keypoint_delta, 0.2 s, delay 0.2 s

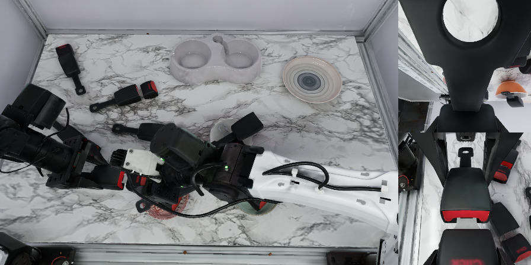R -128 560 165, -76 65 7, 13 4 99, 53. L -222 568 176, 57 81 -11, 13 4 99, 48. Camera 720, -1 90 44, 100 1 0

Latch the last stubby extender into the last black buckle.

R499493501498501482506503523 L501497502494498459505502545
